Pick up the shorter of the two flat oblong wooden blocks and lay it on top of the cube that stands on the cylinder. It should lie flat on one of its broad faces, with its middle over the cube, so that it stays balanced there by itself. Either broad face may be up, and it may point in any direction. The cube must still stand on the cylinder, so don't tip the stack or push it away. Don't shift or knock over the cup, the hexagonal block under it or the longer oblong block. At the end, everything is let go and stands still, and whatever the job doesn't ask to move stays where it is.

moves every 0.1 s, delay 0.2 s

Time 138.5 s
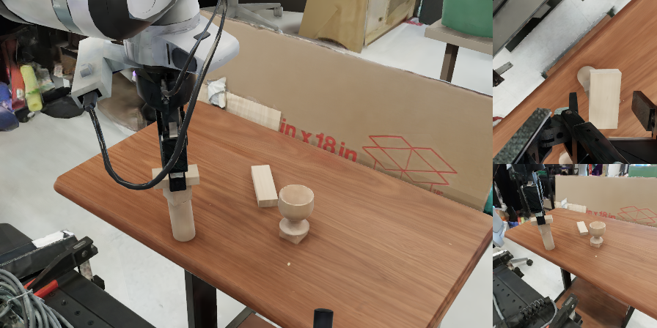C535 R477611405500600500482500598058e432467331

hold
hold
R500492500
R500485500
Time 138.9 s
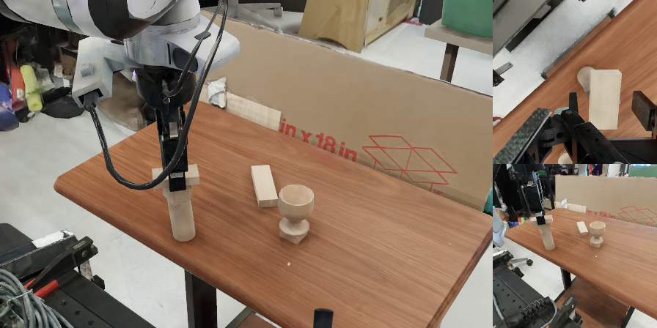C535 R476611405499600500481500598058e432467331

R500469500
R500455499
R499446498
R498442497
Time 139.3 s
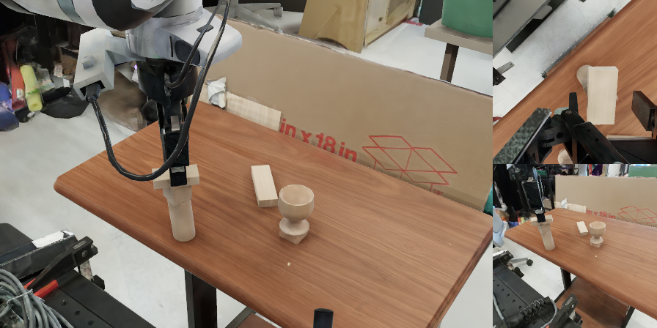C535 R477608406499600499481501598058e431467329

R497457496
R496474495
R496489495
R496497496
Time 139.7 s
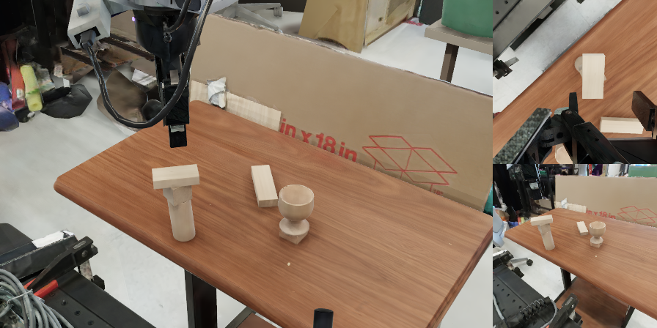C535 R478594406499600499481500598058e426464322

R496499496
R497499496
R497499496
R498499496
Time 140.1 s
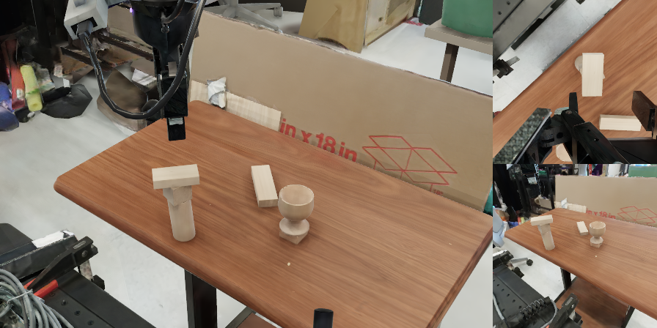C535 R477592406499600499481500598058e425464320

R499498497
R500497498
R500498500
hold
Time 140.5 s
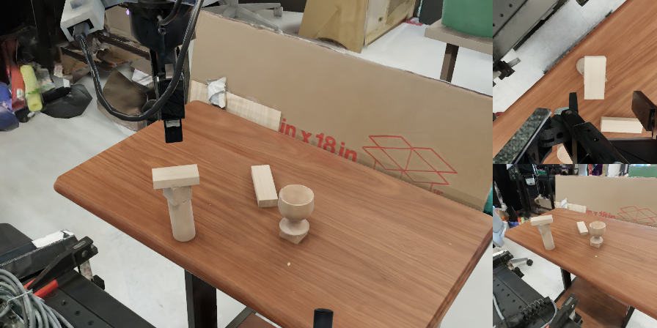C535 R477593405499600499481501598058e425464320

hold
hold
R501501501
R501501501
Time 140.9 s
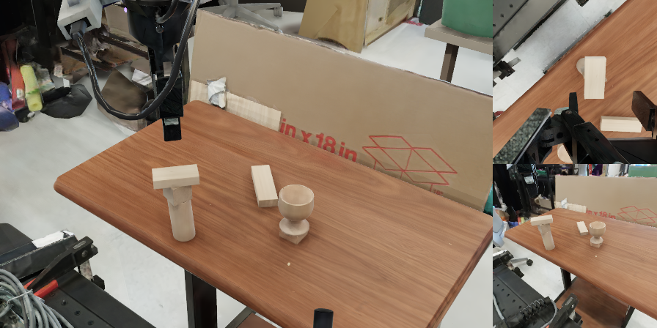C535 R476592405499600500481500598058e424463319

hold
hold
hold
hold
